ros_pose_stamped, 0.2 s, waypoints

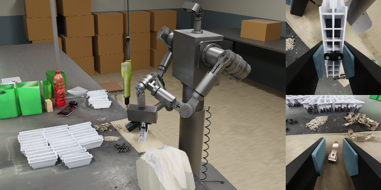R 424 4 23, 87 1 -50, 2 -100 0, 28. L 393 177 95, -18 -29 -94, -84 54 -1, 24. Camera 942 1678 871, -32 -88 -34, -94 34 0
right_pose: {position: {x: 0.4236, y: 0.0039, z: 0.0226}, orientation: {x: -0.866, y: -0.008, z: -0.501, w: 0.003}}
right_gripper: {position: 0.0280}
left_pose: {position: {x: 0.3933, y: 0.1773, z: 0.0948}, orientation: {x: 0.469, y: -0.866, z: 0.085, w: 0.149}}
left_gripper: {position: 0.0240}

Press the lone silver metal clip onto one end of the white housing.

right_pose: {position: {x: 0.4232, y: 0.0042, z: 0.0260}, orientation: {x: -0.867, y: -0.009, z: -0.498, w: 0.001}}
right_gripper: {position: 0.0270}
left_pose: {position: {x: 0.3933, y: 0.1774, z: 0.0948}, orientation: {x: 0.470, y: -0.866, z: 0.085, w: 0.149}}
left_gripper: {position: 0.0137}
